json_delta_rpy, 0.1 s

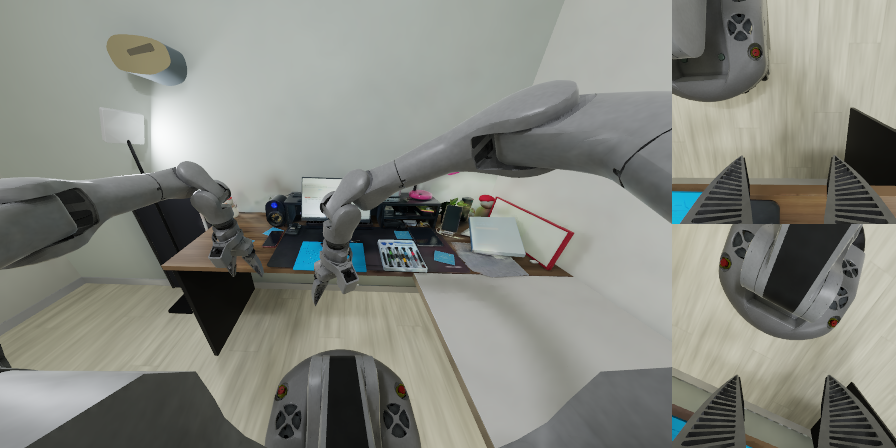R 223 43 68, 18 10 -98, -47 88 0, 95. L 333 358 67, 20 -1 -98, 4 100 0, 97. Base. Camera -241 23 573, 89 0 -46, 0 -100 0

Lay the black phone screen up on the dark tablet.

{"right": {"grip": 0.80}, "left": {"grip": 0.82}, "base": {"forward": 5.0, "left": 0.0, "turn_left": 0.0}}
